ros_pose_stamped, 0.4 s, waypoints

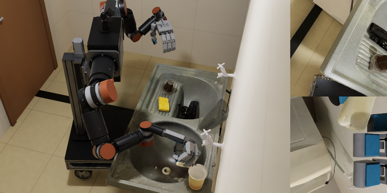R 508 -741 201, -25 -75 -61, -42 65 -63, 12, tips -99 -64 137, -101 -113 136, -55 -96 105, -31 -112 102. L 410 360 163, 1 -1 -100, 72 -69 1, 99, tips -103 48 144, -132 166 143, -102 181 142, -71 192 139. Base. Head 0 43. Camera 342 -1853 1720, -1 73 -69, 100 2 0
right_pose: {position: {x: 0.5081, y: -0.7407, z: 0.2011}, orientation: {x: 0.149, y: -0.885, z: 0.389, w: 0.207}}
right_gripper: {position: 0.0124}
right_thumb: {thumb_x: -0.0986, thumb_y: -0.0642, thumb_z: 0.1370}
right_index: {index_x: -0.1006, index_y: -0.1134, index_z: 0.1364}
right_middle: {middle_x: -0.0549, middle_y: -0.0964, middle_z: 0.1053}
right_ring: {ring_x: -0.0305, ring_y: -0.1123, ring_z: 0.1018}
left_pose: {position: {x: 0.4102, y: 0.3601, z: 0.1635}, orientation: {x: 0.920, y: 0.391, z: 0.002, w: 0.005}}
left_gripper: {position: 0.0992}
left_thumb: {thumb_x: -0.1031, thumb_y: 0.0476, thumb_z: 0.1440}
left_index: {index_x: -0.1317, index_y: 0.1664, index_z: 0.1430}
left_middle: {middle_x: -0.1020, middle_y: 0.1809, middle_z: 0.1419}
left_ring: {ring_x: -0.0709, ring_y: 0.1924, ring_z: 0.1395}
base: {forward: 0.0000, left: 0.0000, turn_left: 0.000}
head: {pan: 0.000, tilt: 0.750}

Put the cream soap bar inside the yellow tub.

right_pose: {position: {x: 0.5603, y: -0.7408, z: 0.2191}, orientation: {x: 0.370, y: -0.746, z: 0.505, w: 0.229}}
right_gripper: {position: 0.0100}
right_thumb: {thumb_x: -0.0987, thumb_y: -0.0646, thumb_z: 0.1368}
right_index: {index_x: -0.1009, index_y: -0.1139, index_z: 0.1366}
right_middle: {middle_x: -0.0553, middle_y: -0.0970, middle_z: 0.1060}
right_ring: {ring_x: -0.0307, ring_y: -0.1127, ring_z: 0.1022}
left_pose: {position: {x: 0.4104, y: 0.3598, z: 0.1634}, orientation: {x: 0.920, y: 0.391, z: 0.002, w: 0.005}}
left_gripper: {position: 0.0989}
left_thumb: {thumb_x: -0.1032, thumb_y: 0.0472, thumb_z: 0.1441}
left_index: {index_x: -0.1323, index_y: 0.1673, index_z: 0.1429}
left_middle: {middle_x: -0.1021, middle_y: 0.1810, middle_z: 0.1419}
